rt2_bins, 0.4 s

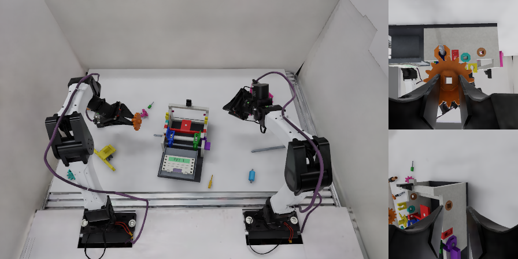R 423 -167 150, 68 43 -60, -14 -73 -67, 30. L 373 239 140, -5 -57 -82, 99 -12 3, 26. Camera -170 -14 946, 53 -1 -85, -1 -100 0

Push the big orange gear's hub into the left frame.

0 124 98 114 123 159 96 174 121 130 87 131 131 127 255
